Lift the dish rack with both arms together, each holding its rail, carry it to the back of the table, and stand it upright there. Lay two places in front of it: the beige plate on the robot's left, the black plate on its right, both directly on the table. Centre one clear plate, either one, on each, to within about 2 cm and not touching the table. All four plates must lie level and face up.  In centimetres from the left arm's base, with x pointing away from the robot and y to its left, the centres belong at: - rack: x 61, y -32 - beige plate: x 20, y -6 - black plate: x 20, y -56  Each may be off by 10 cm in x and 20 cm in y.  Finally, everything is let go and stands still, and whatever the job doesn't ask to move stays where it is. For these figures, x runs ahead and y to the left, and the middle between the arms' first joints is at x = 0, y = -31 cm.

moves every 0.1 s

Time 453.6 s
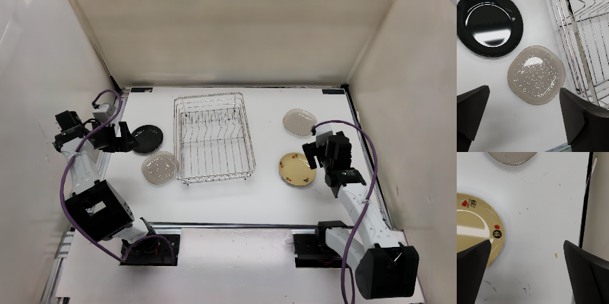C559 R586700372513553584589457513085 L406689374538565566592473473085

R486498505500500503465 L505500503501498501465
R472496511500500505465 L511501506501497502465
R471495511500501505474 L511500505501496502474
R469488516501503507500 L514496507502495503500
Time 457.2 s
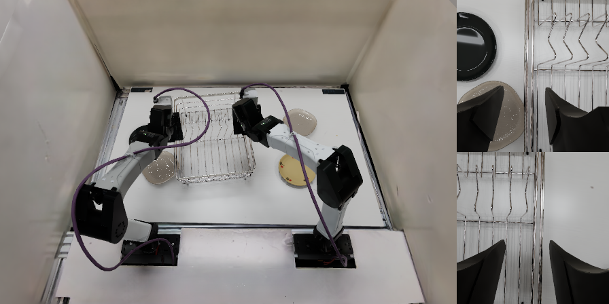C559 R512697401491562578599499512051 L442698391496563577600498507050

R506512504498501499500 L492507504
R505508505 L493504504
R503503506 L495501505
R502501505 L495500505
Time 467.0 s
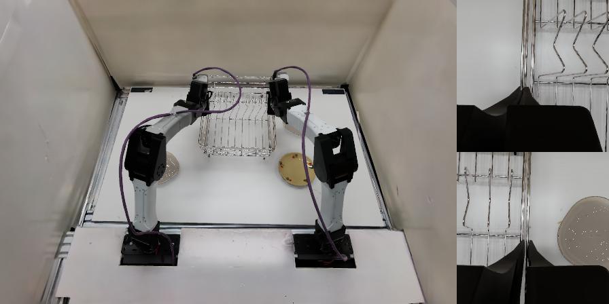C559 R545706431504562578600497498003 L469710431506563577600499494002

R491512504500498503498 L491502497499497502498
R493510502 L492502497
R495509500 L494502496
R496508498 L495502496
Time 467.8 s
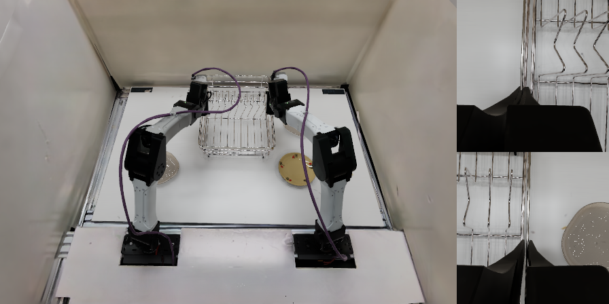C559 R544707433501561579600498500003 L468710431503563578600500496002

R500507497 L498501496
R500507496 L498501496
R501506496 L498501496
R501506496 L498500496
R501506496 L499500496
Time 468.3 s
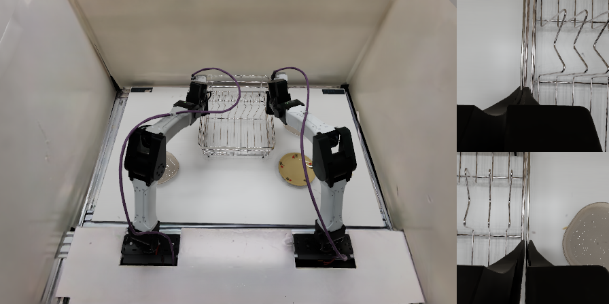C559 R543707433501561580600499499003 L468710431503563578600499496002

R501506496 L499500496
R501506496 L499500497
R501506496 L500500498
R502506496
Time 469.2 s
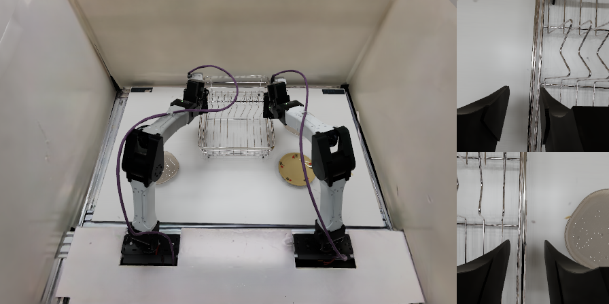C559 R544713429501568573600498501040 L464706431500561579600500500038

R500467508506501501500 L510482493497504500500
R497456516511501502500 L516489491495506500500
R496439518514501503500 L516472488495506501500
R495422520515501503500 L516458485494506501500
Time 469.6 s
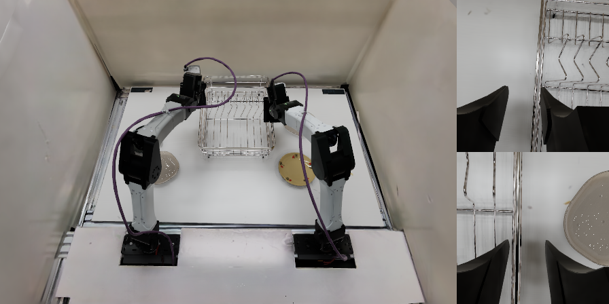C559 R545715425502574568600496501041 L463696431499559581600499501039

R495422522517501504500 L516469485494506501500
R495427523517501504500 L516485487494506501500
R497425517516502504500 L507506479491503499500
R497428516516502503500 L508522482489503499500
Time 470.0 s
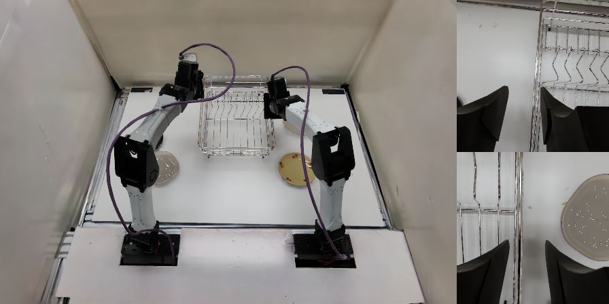C559 R544710425503574567600495501041 L463683429499556583600498502039

R496427519518502504500 L511525485490504499500
R497419518519502504500 L504519482492502497500
R498424516518502504500 L504522484492503498500
R497424518519502504500 L506522487492503498500
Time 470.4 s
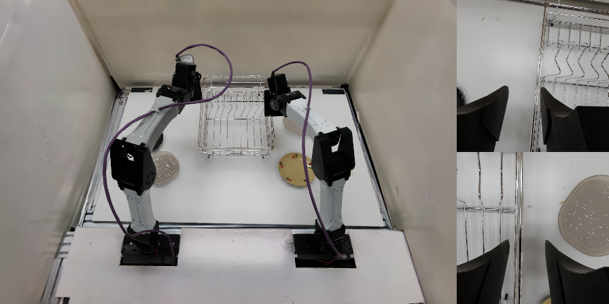C559 R544706425503575566600495501041 L461682426499557582600495505039

R497429519519502504500 L510522492492504499500
R497420516519502504500 L507521488492503497500
R497420517519502504500 L507523488492503497500
R496421519520502505500 L508523488492504498500
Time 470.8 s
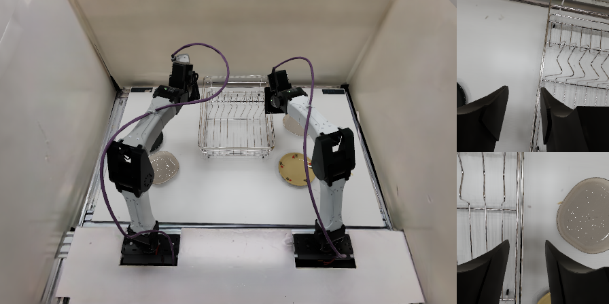C559 R544702426503574567600495501041 L459680425498557582599493508039

R497431517519502504500 L511523491492505499500
R501426508518502506500 L503531486492502495500
R501426509518502506500 L504534486491503495500
R500425511519502506500 L505532488492503496500
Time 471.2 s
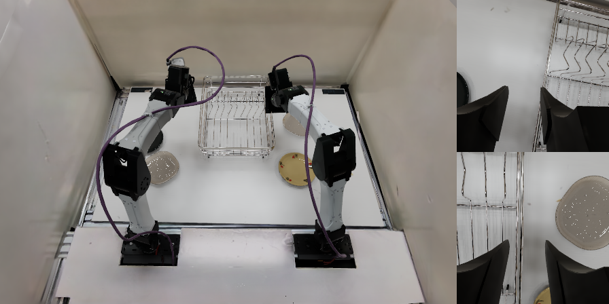C559 R545700424503575566600495502041 L455682422496559581599491512039

R498427514520502506500 L512521496495505496500
R501420510519502508500 L507526490495503493500
R501423510519502508500 L508529489494504493500
R500423511520502508500 L509528490494504494500
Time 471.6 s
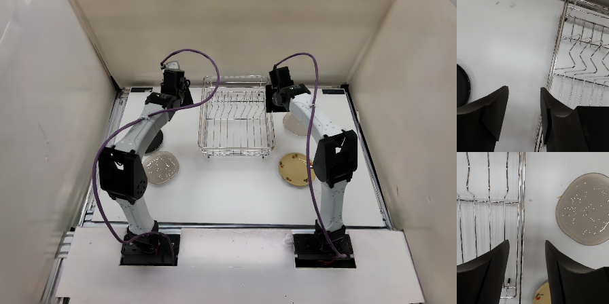C559 R544698422501576565600497503041 L452684419495559581598487516039

R501426514521503507500 L514520498496506496500
R503424511520503508500 L512524495496504494500
R504428512519503507500 L512527493495505495500
R504429513519503507500 L512527493494505495500
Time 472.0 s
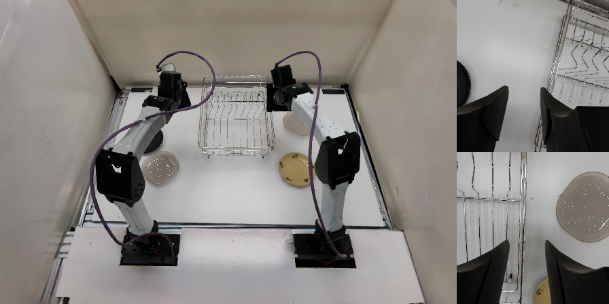C559 R544695421500576565600498503041 L450685418494558581597484518039

R503430515520504507500 L515521497495506496500
R510438505519504511500 L507525492495504493500
R518445494518505515500 L497532484495500489500
R526452485517505519500 L488536478495497486500
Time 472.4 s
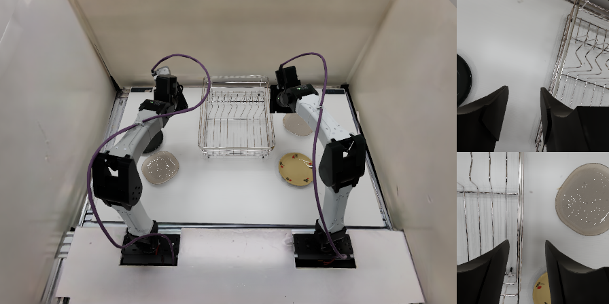C559 R548695416497577563600503501041 L446687415494559581595479523039

R528456485517506521500 L485534478497496484500
R523458490518505522500 L488531480498496483500
R518462492518504521500 L490532481498497483500
R517465492518503521500 L490533481498496482500
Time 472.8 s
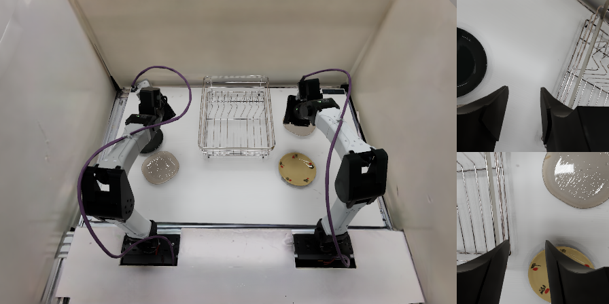C559 R558698404490579561598519493041 L435691407490558581588467534039

R518466492518503521500 L490534481498496482500
R519465493518503520500 L490534481498497482500
R519466494519502519500 L490533481498497482500
R519467494519502519500 L490533482498497482500
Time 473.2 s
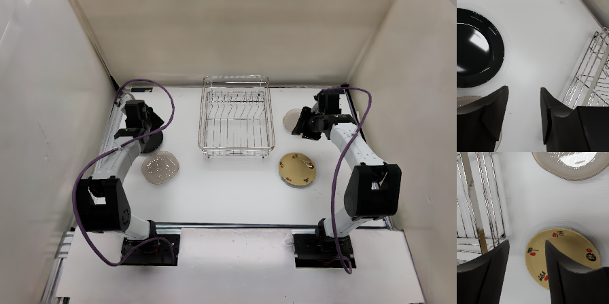C559 R566703393479578560592536486041 L425696401487558581577454544039

R519470493518501518500 L490533481498497482500
R521471492517501517500 L490533481498497481500
R521472493517501516500 L490533480498498481500
R521474492517500515500 L490533481498498481500
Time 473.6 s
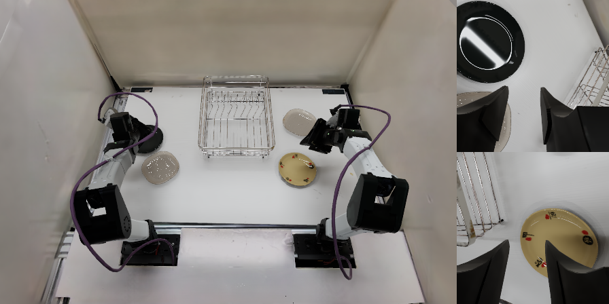C559 R573706383469574560583552480041 L414701394484557580563443553039

R522476490517499514500 L491533481498498481500
R524478489517499514500 L491533481498498481500
R525480489517498512500 L492532481499499481500
R525482488517497511500 L491532480499499480500
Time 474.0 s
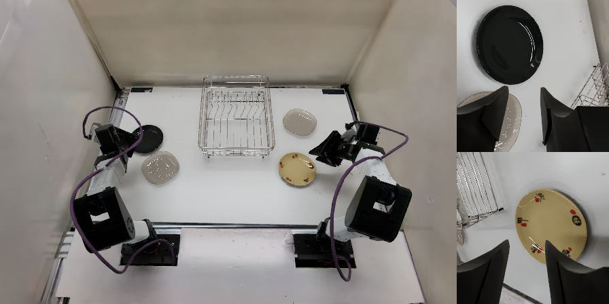C559 R580710375460569561572565474041 L405705388482558579550436558039

R525484486516496510500 L492532481499499480500
R525487483514496510500 L492531481500499480500
R523497482512496510500 L495536483500500480500
R520505483511496509500 L497540484500501481500
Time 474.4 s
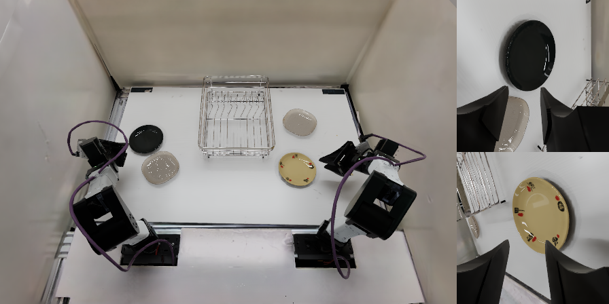C559 R589712366451559564558577473041 L394711380479558579531428562039

R516509486510495507500 L501542488499502482500
R512501494511495502500 L509538493498505485500
R507497502511495498500 L515532506499508489500
R503495507511495495500 L519526515500510492500
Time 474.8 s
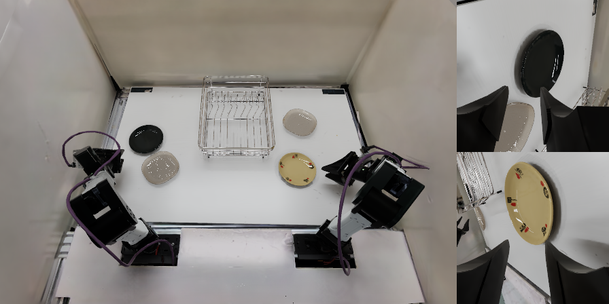C559 R591718361445555563552581473041 L389716378479559578522425562039

R502496508509497495500 L519525519500510493500
R503498510508497495500 L520524519499510494500
R506496512509498494500 L520520518500510495500
R507496514509498493500 L519517518500509495500
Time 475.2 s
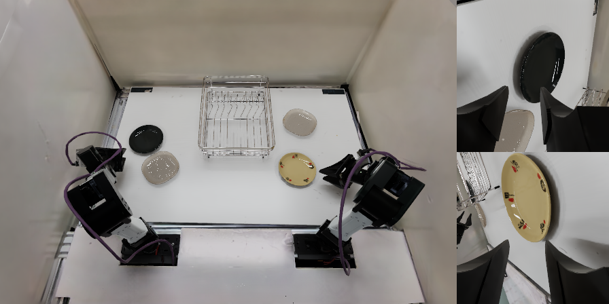C559 R589720359443555561550582472041 L390719381480558579522424561039

R507495514509498492500 L516516517500508496500
R507496514509498492500 L516516517499508496500
R508496514508499493500 L515516517499508496500
R509496514508499493500 L515515516499508496500
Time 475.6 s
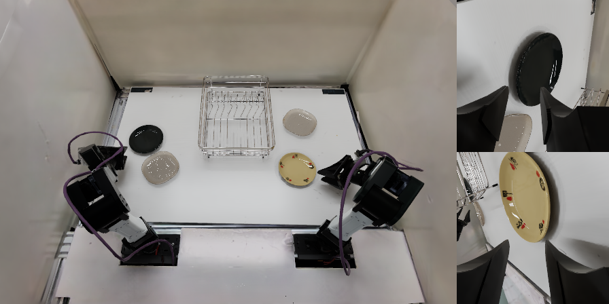C559 R588721359442555560550582473041 L390720383481557580522423560039

R510494514508499493500 L514514513498508497500
R511493515509499492500 L515514510498508497500
R511492515509500492500 L515514509497508497500
R511492515509500492500 L516514508497508496500
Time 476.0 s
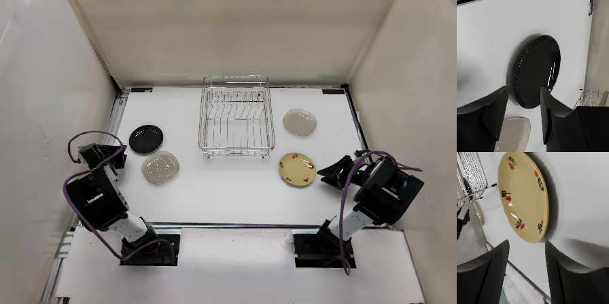C559 R587722359442555560550582473041 L390720385481556581522422559039

R511491514509500492500 L516515507497508496500
R511491513508500493500 L515515505497507496500
R509491511507500494500 L512512502498506497500
R507491509505500495500 L508505501499504498500
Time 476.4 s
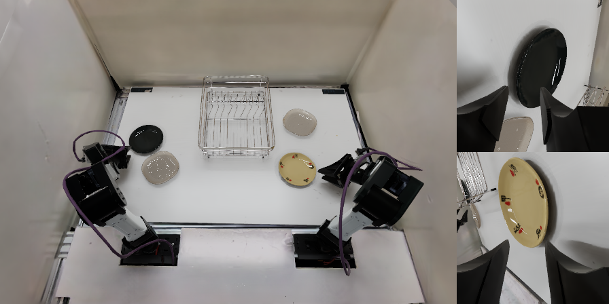C559 R589721361445555563553581476041 L393724386486559579522424561039

R506493507504500497500 L504500501500503499500
R504495505 L502499501
R503497503
R502499501 L500501498
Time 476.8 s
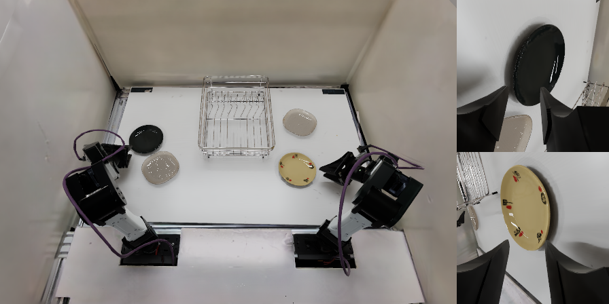C559 R590720363446554564556580479041 L394723387488558580523423559039

L500502498
L500502498
L500502498
R499501499 L500502498
R498501499 L500502498
R498501499 L500502499
R498501499 L500502499
